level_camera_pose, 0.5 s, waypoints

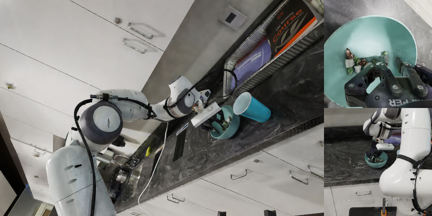R -327 499 808, -33 94 0, -94 -33 0, 31. Camera 541, -40 21 89, 47 88 0
R418625452467594500406467500031

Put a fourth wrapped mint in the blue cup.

R417630453468595502405468499031
